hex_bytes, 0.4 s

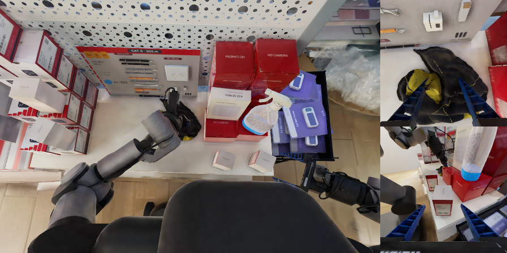R 332 748 60, -85 37 38, 41 0 91, 91. L -66 811 273, 5 87 49, 99 0 -10, 74. Camera 838, 0 96 28, 100 0 0

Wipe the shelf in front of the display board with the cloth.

8008008008008008001677EF6E57F481A80C7E14A6
